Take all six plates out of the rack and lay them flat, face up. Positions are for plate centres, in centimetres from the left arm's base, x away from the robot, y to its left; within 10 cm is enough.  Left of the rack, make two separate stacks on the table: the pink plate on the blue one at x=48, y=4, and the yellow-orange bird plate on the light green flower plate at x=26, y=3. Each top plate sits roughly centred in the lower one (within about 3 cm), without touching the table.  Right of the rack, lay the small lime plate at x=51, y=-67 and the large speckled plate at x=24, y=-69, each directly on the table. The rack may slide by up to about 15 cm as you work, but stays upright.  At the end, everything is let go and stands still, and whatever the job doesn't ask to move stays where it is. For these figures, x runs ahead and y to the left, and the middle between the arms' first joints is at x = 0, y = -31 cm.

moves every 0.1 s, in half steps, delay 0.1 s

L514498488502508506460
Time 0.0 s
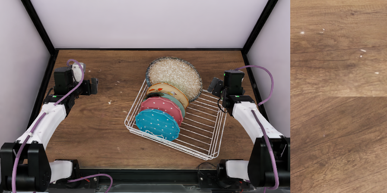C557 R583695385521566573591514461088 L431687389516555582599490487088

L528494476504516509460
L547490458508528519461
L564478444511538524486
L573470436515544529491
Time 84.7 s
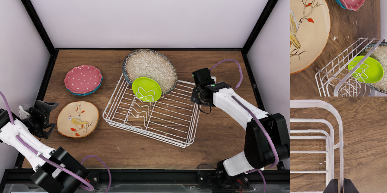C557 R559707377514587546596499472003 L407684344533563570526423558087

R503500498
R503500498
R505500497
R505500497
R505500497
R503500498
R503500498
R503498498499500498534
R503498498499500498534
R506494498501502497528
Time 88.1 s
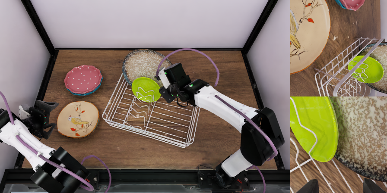C557 R517693381474577559574476563036 L407683344533563570526423558087

R481498532510496500500
R484498533510498500500
R485494532509500503500
R485494532509500503500
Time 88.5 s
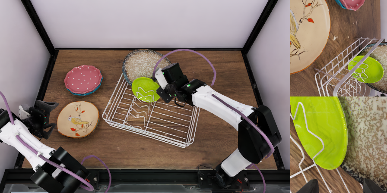C557 R513694382471576558568474568036 L407683344533563570526423558087

R487494531509502503500
R491494530509504503500
R498494528508508504500
R502492528507510503500
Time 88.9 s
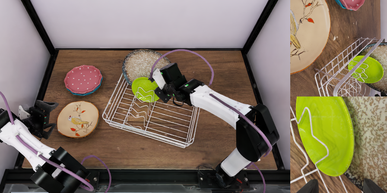C557 R511694383469575558565472571036 L407683344533563570526423558087

R505494528505512504500
R506494527505512504500
R506496527505512504500
R509496523505510504500
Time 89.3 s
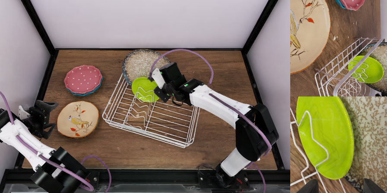C557 R510694383468574559565472571036 L407683344533563570526423558087

R508496519502510503500
R507494514502508503500
R508494512501508502500
R509498506500506500500
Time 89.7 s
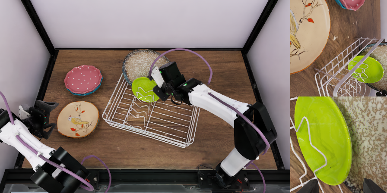C557 R509693385468573560566472569036 L407683344533563570526423558087

R508502502
R504504499
R503504498
R502504496
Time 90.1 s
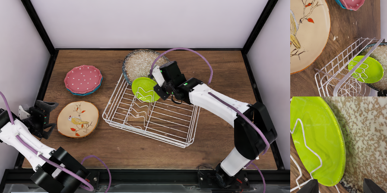C557 R510693386469573561568472568036 L407683344533563570526423558087

R501504497
R501504497
R501504497
R501504497
R501504497
R501504497
R501502497
R499512503500500500500
R498520508
R495532518503502501500
R492540527
R490536528
R491534526
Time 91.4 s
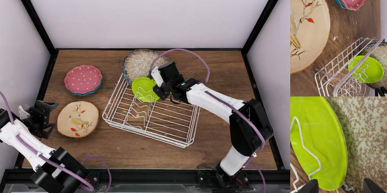C557 R509697388470574561568472567036 L407683344533563570526423558087

R493526522
R493520522505502504500
R493516522
R494514519
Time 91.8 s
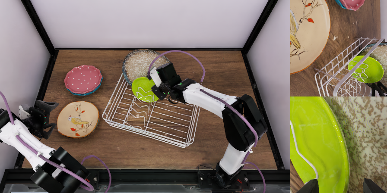C557 R508701391471574561569472567036 L407683344533563570526423558087

R492510517
R492506517505500504500
R492504520507500503500
R492502520507500503500
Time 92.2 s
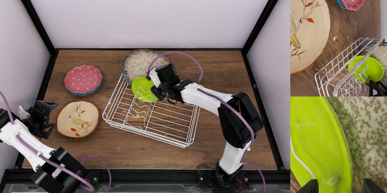C557 R508705393471574561569472567036 L407683344533563570526423558087

R492496517507500503500
R493490514507500503500
R493484514508500504500
R493482514508500504500
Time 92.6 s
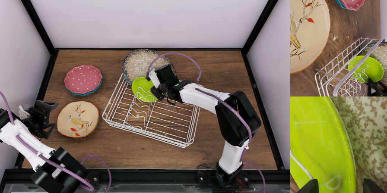C557 R508707393472575560569472567036 L407683344533563570526423558087

R495484513508500504500
R493486512507500503500
R495488511507498503500
R496490508
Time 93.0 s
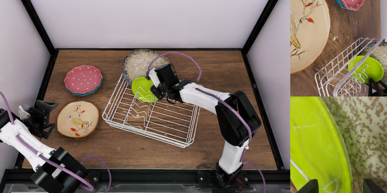C557 R507705394471573561569472566036 L407683344533563570526423558087

R498496504
hold
hold
R501502497
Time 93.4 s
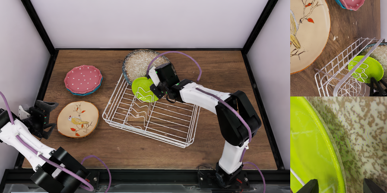C557 R507704395470572563570471566036 L407683344533563570526423558087

R501504497
R501504497
R501504497
R501504497
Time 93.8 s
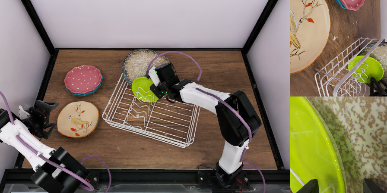C557 R507704395470572563569471566036 L407683344533563570526423558087

R501504497
R501504497
R501504497498500501464
R501502497498500501464
R501502497498500501479
R499504496
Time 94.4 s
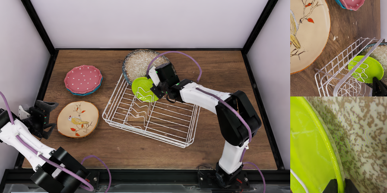C557 R507704395470572563569471566004 L407683344533563570526423558087

R499504496
R499504496
R502494496508500497497
R502486496518500495497
R505460504521502495497
R510432515520502494497
R514408524515504494497
